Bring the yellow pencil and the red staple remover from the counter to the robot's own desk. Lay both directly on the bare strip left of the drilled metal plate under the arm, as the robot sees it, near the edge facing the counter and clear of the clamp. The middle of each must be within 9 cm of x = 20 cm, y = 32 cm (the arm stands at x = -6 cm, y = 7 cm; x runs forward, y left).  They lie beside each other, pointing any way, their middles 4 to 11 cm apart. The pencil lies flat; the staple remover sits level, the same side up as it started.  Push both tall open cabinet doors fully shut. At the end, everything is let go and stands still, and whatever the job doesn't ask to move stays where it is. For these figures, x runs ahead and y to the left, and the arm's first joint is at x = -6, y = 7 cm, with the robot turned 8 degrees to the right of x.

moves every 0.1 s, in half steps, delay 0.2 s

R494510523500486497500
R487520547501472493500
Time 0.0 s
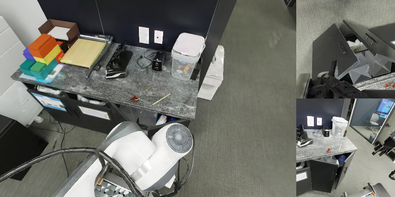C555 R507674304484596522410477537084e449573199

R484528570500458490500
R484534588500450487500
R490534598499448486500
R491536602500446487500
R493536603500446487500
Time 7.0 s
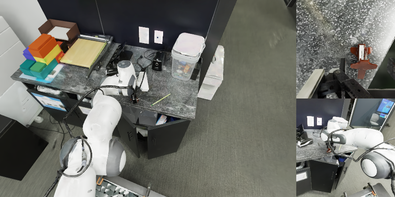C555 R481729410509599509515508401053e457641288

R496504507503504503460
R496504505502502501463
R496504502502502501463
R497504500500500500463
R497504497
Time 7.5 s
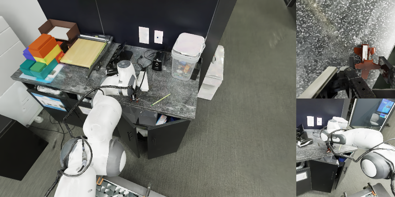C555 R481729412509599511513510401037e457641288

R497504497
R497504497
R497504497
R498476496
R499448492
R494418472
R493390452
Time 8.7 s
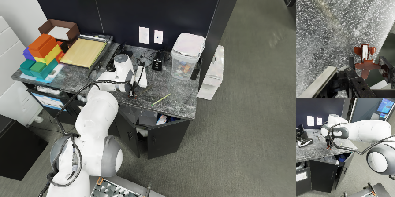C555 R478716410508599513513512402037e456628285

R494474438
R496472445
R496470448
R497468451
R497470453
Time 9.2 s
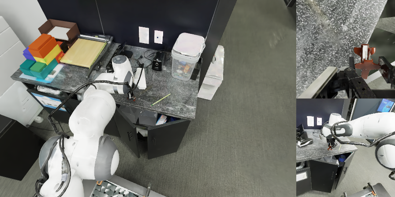C555 R477714403508599512513511401037e455618281

R497472459
R498476465
R499478470
R499480473
R500480474
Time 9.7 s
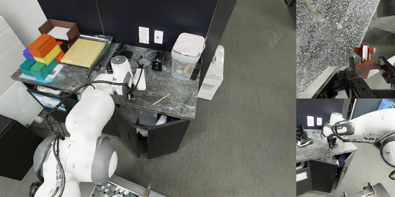C555 R477712401508599511513510401037e454614279

R500484474
R499492476
R501502480
R502508488
R504510495
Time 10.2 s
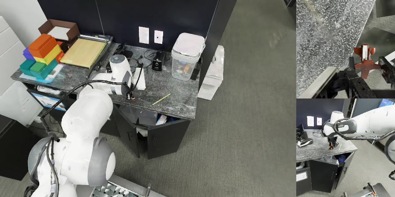C555 R476709398508599512513511401037e454611277

R504508501
R503504505
R502500507
R501500506
R499500507
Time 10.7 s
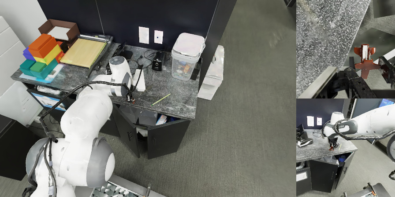C555 R476710396509599511513509401037e454609276

R499500507
R501500506
R501500506
R501500506
R501500506
R501500506
R501502506
R500504503
R500504503
R500504500
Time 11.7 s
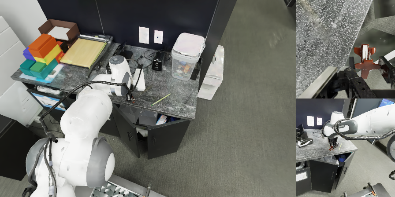C555 R476709397509599511513510401037e454610276

hold
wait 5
R497500495499502502490e503496497
R492504488499506504490e505492494
R482508478498510506490e507484488
R470514465499516507490e511474480
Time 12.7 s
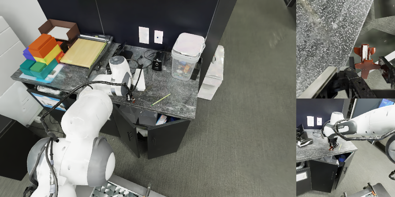C555 R476710398509599511513510401037e454610277

R455520447498520509490e511460470
R436522429498526512490e512446460
R421516414500528513490e512432448
R405512398501530511490e511420436
R392506383501532511490e509412427
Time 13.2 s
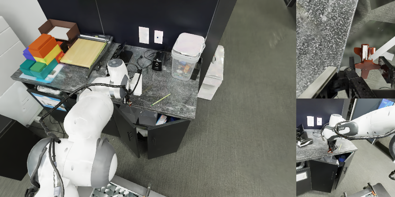C555 R470714393506600508500508400037e456609275

R382504366501532508490e505408419
R375502350501532506490e500404409
R373502333500530503490e495404402
R375504319502530501490e489406397
R383508305501528498490e481408394
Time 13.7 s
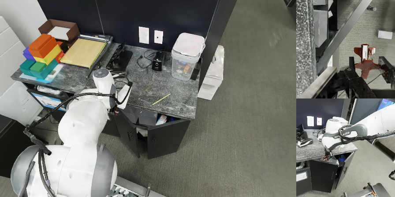C555 R446717375500600506476506403037e457598266

R398514294502526494490e475414392
R414520287502524491490e468420391
R431528282502522488490e463426391
R449534282502522488490e457434395
R471538287501520486490e452440398
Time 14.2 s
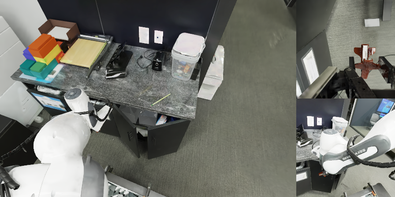C555 R425720349501600505461505408037e456587254

R489540296503518484490e450448404
R506540310503516484490e447454410
R517536328503514484490e448462418
R527532351501512486490e452468427
R531526380503510487490e456474438
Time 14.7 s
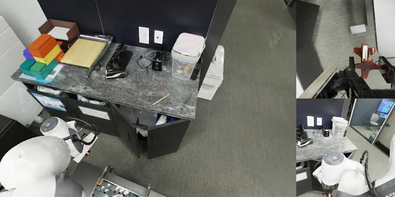C555 R415728314507600503450506414037e450580242

R531518412503506490490e463480451
R528512440504504493490e471486460
R525506461504502493490
R523504472504500495490
R519504474
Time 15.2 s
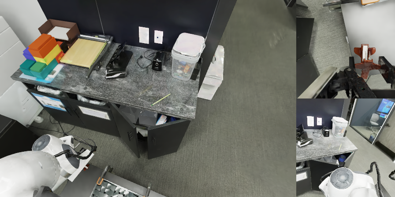C555 R416731301512599502446508416037e446577236

R519506474
R517506473
R518506476
R514502483
R511500493
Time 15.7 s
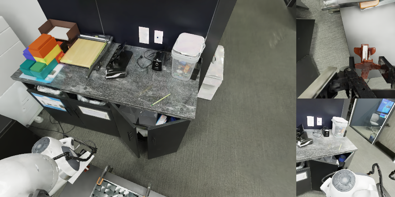C555 R417731299513599502446509416037e445577235

R504500501
hold
R496500505
R496502502
R496502502
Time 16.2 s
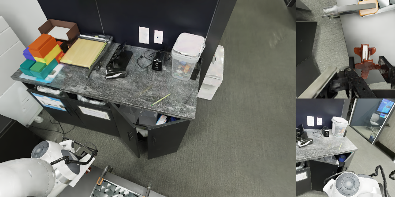C555 R419731298514599504447511416037e444576233

R496502502
R496502502
R496502502
R495502503
R493502502
R493522484
R492540465
R492540462
R487546456495502503490
R487542459
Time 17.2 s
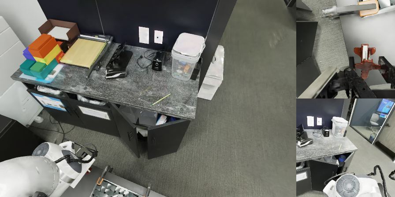C555 R419734296514599504447511416037e446577236

R489538463
R489532470
R491528480
R492524488
R494522495
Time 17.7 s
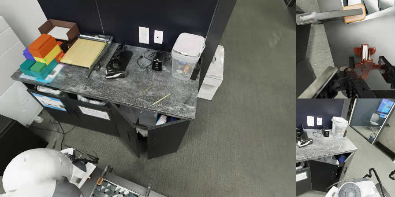C555 R419741290513599502447509416037e451580243

R493520499
R492514501
R492516504
R492516504
R492514504
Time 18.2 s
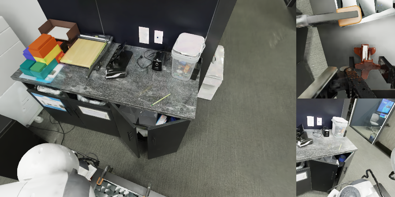C555 R419745288513599502446508416037e453582247

R493510502
R493508499
R494508498
R494508498
R494508498
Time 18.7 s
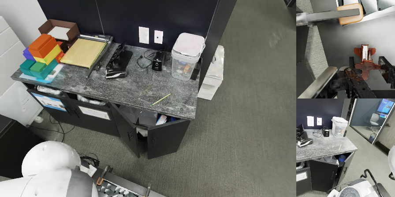C555 R418746289513599503446509416037e453583249

R494508498
R494508498
R494508498
R494508498
R494508498
R494508498
R494508498
R494508498
R494508498499500502523
R494508498499500502523
R494508498500500500523
R494506498500500500517
R493502502500500500509
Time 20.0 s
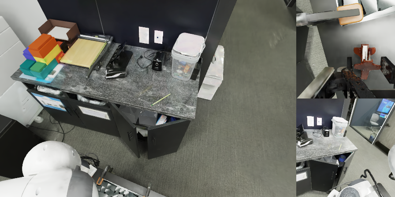C555 R419746289513599502446509416047e453584249

R495498503
R499496504
R502496501
R503496500
R504496498
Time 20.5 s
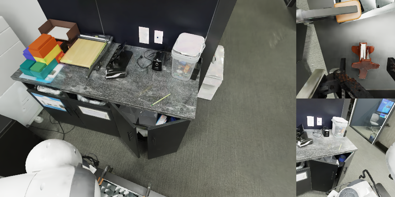C555 R417747289512599502446508416061e453584249

R504496498
R504496498
R504496498
R500466497
R497436497
R501412514503504500500
R517402527508508499500
R541426547514516499491
R559452564520522498491
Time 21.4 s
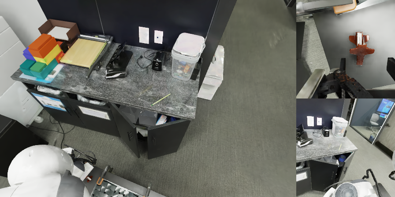C555 R413740291509600500442505418061e450581244

R557478563517524501493
R548492568516528508494
R542498578515530513494
R533500579515530513495
R529508584514532514494
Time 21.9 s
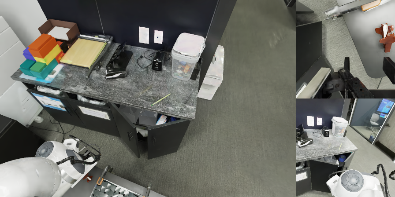C555 R422730303511599510431515429048e445576233

R528514588514532514494
R522518577511530515495
R525526580513530516494
R528532583513532516494
R527534574513528513495
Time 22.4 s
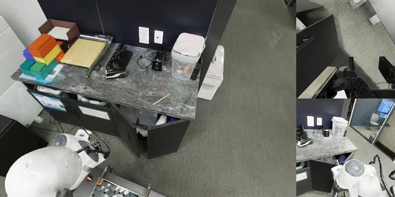C555 R430729317508598519417517447038e452579239

R530542574514530514494
R533548576514532514494
R531548569514528514495
R534556572514528514494
R538562573514530514494
